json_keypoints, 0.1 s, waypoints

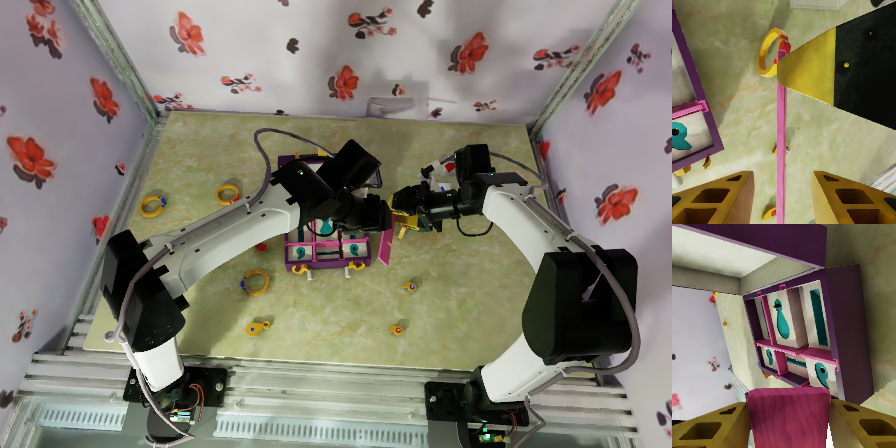R 355 -130 137, 11 81 -57, -10 -57 -82, 37. L 304 -85 180, 19 -56 -81, -12 -83 55, 29. Camera -21 -15 784, 47 2 -88, 6 -100 1
{"right": {"points": [342.7, -227.4, 205.9, 358.5, -113.8, 160.4, 352.5, -146.1, 113.6]}, "left": {"points": [280.1, -17.9, 276.8, 300.7, -105.3, 193.4, 306.3, -64.4, 166.6]}}

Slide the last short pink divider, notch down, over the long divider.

{"right": {"points": [344.3, -227.9, 214.6, 359.7, -115.6, 167.7, 355.9, -144.6, 125.2]}, "left": {"points": [280.3, -18.1, 278.0, 300.4, -105.3, 194.3, 306.4, -64.2, 167.4]}}
